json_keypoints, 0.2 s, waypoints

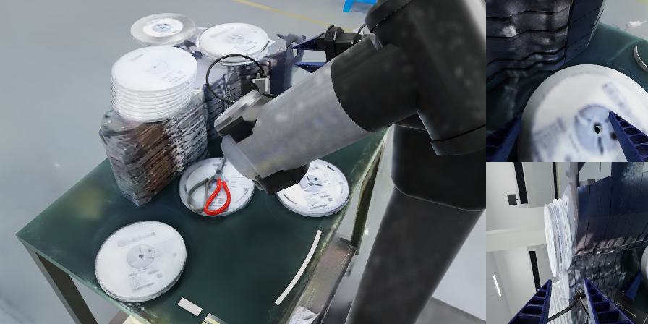R 327 -236 215, 96 -8 -25, -25 2 -97, 39. L 370 -179 19, 26 -73 -63, -89 -43 13, 101. Camera -21 601 733, 37 -61 -70, -86 -51 -1
{"right": {"points": [211.3, -226.5, 245.8, 334.5, -236.2, 243.9, 319.4, -235.2, 186.5]}, "left": {"points": [338.1, -91.8, 94.7, 315.7, -205.1, 26.2, 423.6, -153.0, 11.1]}}

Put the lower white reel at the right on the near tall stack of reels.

{"right": {"points": [150.9, -227.7, 211.8, 274.2, -239.9, 212.2, 259.0, -238.2, 152.2]}, "left": {"points": [305.7, -103.1, 94.9, 282.0, -216.9, 27.7, 389.7, -165.5, 10.8]}}
